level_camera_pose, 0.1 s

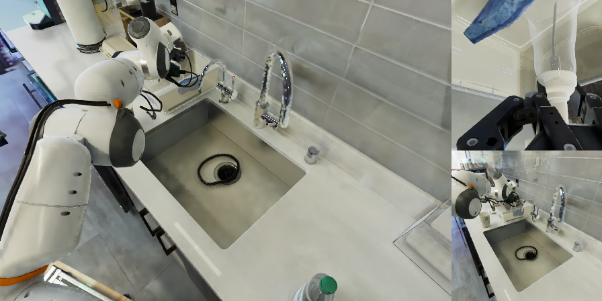R -215 615 995, 11 73 67, -99 1 16, 32. Camera 762, 0 77 63, 100 0 0
R446654499511573567401501516032

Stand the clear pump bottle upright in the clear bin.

R446656501512571570401500517000
